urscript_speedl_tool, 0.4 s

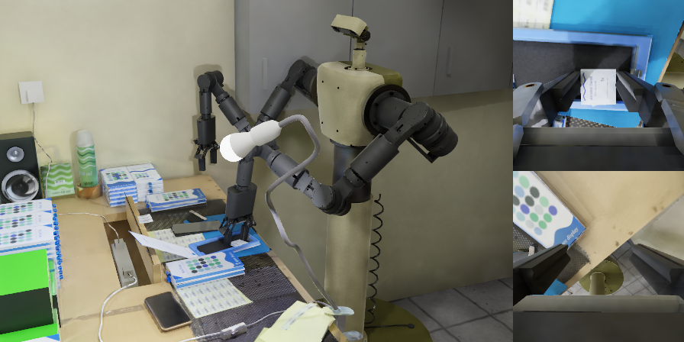R -190 748 2089, 1 100 -1, 40 1 92, 78. L -68 837 1641, -12 98 18, 81 0 58, 50. Camera 855, 0 34 94, 100 0 0

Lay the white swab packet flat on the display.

speedl(in_tool([0.000, 0.000, 0.000, 0.00, 0.00, 0.00]), a=5) # right
rq_move(0) # right
speedl(in_tool([0.017, -0.002, -0.039, 0.00, -0.01, 0.00]), a=5) # left
rq_move(98) # left
